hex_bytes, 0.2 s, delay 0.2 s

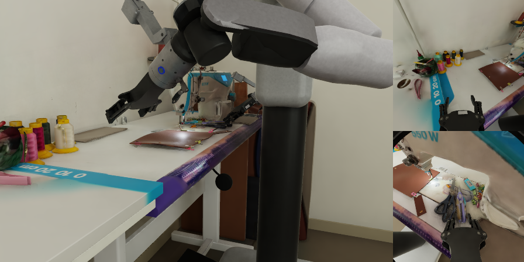R 129 205 1337, -78 62 -6, -9 0 100, 37. L -142 90 663, -57 58 58, 70 -3 72, 70. Camera 224, 0 19 98, 100 0 0

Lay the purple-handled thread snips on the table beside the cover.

7F37F08308008008007C1800800800800800800000
